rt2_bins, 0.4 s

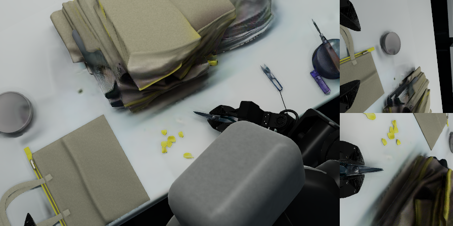R 244 -140 26, 53 50 -69, 68 -73 0, 18. L 270 439 213, 75 -33 -58, -39 -92 2, 92. Camera 160 56 1106, 14 -8 -99, -50 -87 0

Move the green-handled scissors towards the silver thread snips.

0 125 120 118 128 128 128 255 128 128 128 128 128 128 0
